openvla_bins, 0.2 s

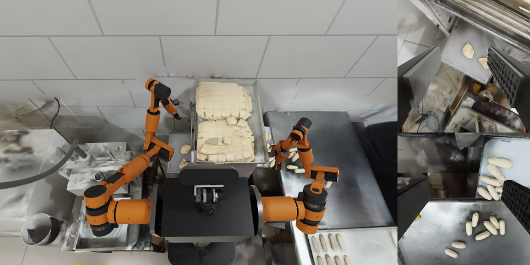R 406 162 1224, -3 46 89, -3 -89 46, 72. L -119 -100 1212, 24 30 92, 47 80 -38, 51. Camera 1492, 1 -50 -87

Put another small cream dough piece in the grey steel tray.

128 128 128 128 128 128 254 170 138 121 124 147 145 185
